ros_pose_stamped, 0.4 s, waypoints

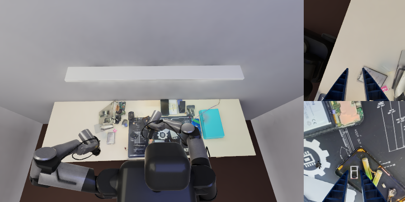R 373 -10 17, 0 -1 -100, 29 96 -1, 22. L 197 417 126, -7 15 -99, 90 44 0, 26. Camera 61 28 1272, 42 -2 -91, -1 -100 2
right_pose: {position: {x: 0.3730, y: -0.0104, z: 0.0166}, orientation: {x: -0.144, y: -0.990, z: 0.003, w: 0.000}}
right_gripper: {position: 0.0225}
left_pose: {position: {x: 0.1971, y: 0.4172, z: 0.1263}, orientation: {x: -0.528, y: -0.845, z: -0.045, w: 0.072}}
left_gripper: {position: 0.0257}

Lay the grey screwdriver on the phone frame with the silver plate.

right_pose: {position: {x: 0.3716, y: -0.0108, z: 0.0209}, orientation: {x: -0.144, y: -0.990, z: 0.003, w: 0.000}}
right_gripper: {position: 0.0209}
left_pose: {position: {x: 0.1972, y: 0.4172, z: 0.1262}, orientation: {x: -0.528, y: -0.845, z: -0.045, w: 0.072}}
left_gripper: {position: 0.0264}
